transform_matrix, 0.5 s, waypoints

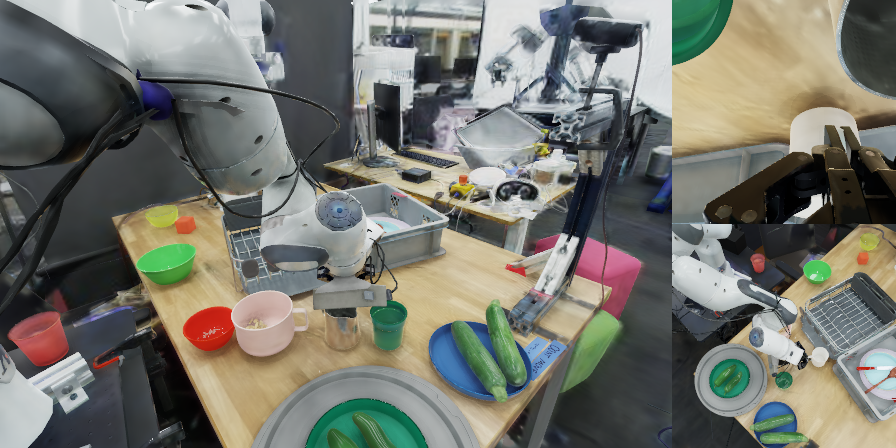R 618 12 69, 35 48 -81, -81 58 0, 6. Camera 241 -523 534, 50 75 -43, 82 -58 -5
matrix: -0.469 -0.813 0.346 0.618 -0.656 0.583 0.480 0.012 -0.592 -0.002 -0.806 0.069; gripper: 0.006

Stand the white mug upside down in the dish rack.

matrix: -0.436 -0.839 0.326 0.618 -0.745 0.540 0.392 0.023 -0.505 -0.072 -0.860 0.229; gripper: 0.000
